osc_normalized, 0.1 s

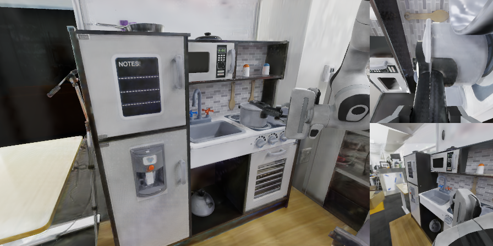R 519 -348 83, 81 59 0, 1 -1 -100, 32. Camera 120 332 290, 81 -49 -33, -52 -85 -3

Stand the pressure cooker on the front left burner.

[-0.001, -0.001, -0.004, 0.003, 0.004, -0.003, -0.33]
